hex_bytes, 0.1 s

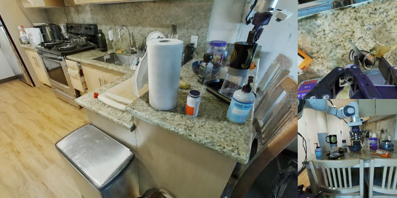R 550 187 820, -1 100 8, -74 4 -67, 37. Camera 383, -1 53 85, 100 2 0

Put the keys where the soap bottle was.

84171A8FC8177FC8C8FFF
